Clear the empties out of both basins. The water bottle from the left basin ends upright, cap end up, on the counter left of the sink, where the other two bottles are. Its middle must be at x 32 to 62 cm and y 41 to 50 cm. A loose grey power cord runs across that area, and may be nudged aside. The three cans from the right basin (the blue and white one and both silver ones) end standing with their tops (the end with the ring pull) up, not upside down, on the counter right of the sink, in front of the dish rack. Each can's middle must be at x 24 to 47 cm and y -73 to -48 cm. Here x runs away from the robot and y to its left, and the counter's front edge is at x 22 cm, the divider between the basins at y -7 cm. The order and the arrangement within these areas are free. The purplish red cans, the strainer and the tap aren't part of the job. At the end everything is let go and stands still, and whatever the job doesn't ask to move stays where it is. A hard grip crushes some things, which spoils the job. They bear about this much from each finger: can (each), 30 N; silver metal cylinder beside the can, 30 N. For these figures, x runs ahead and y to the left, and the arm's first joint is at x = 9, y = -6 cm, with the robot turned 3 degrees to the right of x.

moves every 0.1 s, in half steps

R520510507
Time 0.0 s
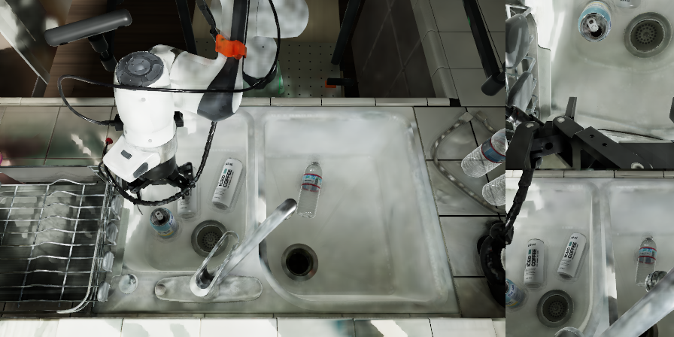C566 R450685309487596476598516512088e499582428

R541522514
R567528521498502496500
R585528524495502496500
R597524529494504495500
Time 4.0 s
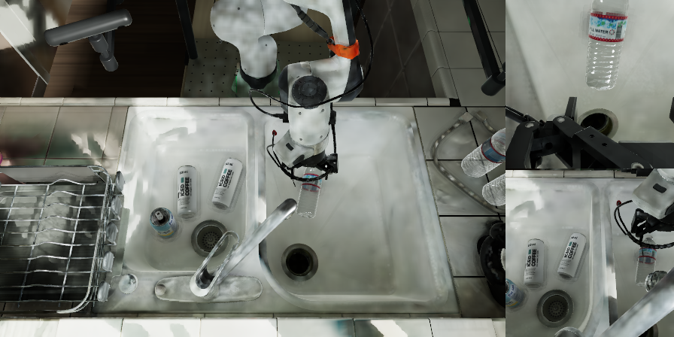C566 R542724340513599490597486483088e508582427

R524564515511510499500
R522562511508508499500
R522556506507508498500
R520552504507508498500
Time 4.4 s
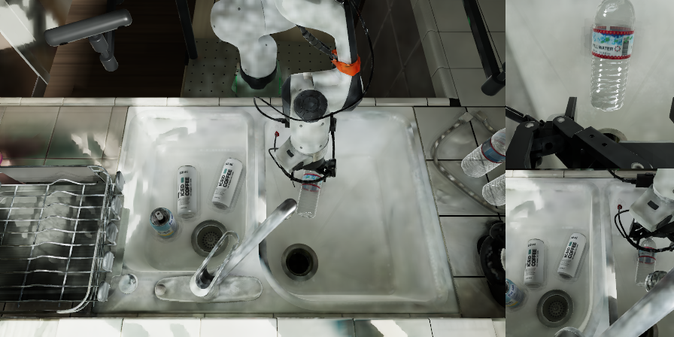C566 R543735343512599495597488479088e511583417

R520548504506506500500
R517540502
R516530500
R516524500
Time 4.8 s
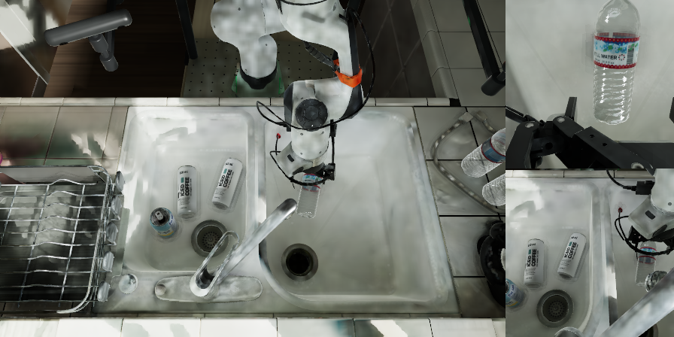C566 R544742344511599498596489476088e514586409

R514520499501502498500
R515518498
R514518496
R514520496
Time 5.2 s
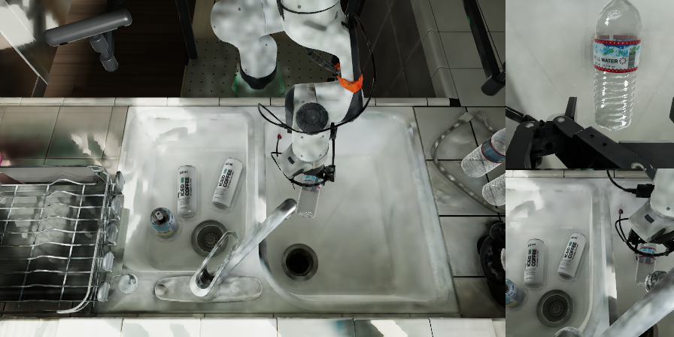C566 R544744345511599499596489475088e515586406

R513516498
R511512496
R511506496
R510502495
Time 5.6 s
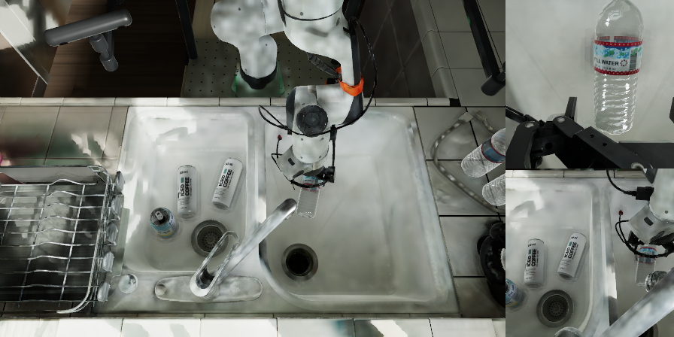C566 R544746345511599500596489475088e516587404

R510500495
R508500497
R507500498
R506500500
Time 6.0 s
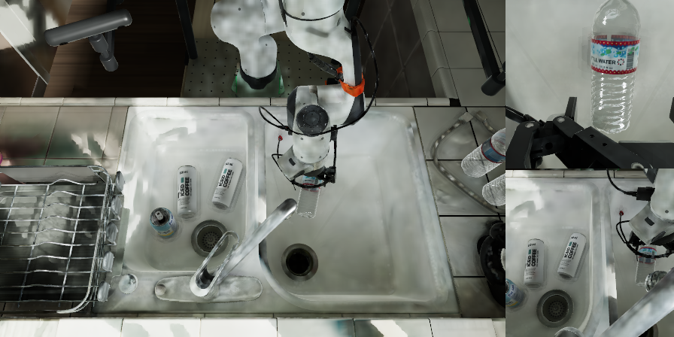C566 R545746344511599499596489475088e516587403

hold
hold
hold
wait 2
R504526501
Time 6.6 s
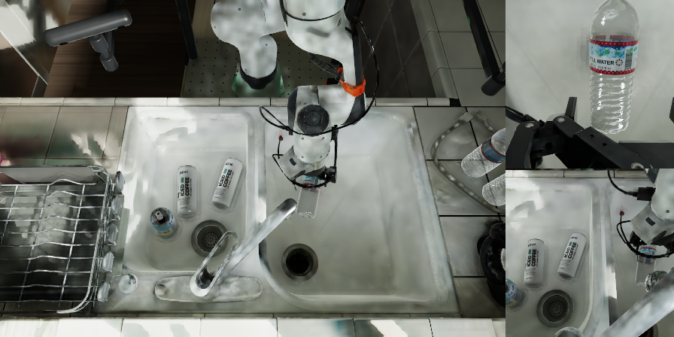C566 R546746344512599499596488475088e516588403

R510552501501502498500
R514580505
R516600503
R513604501
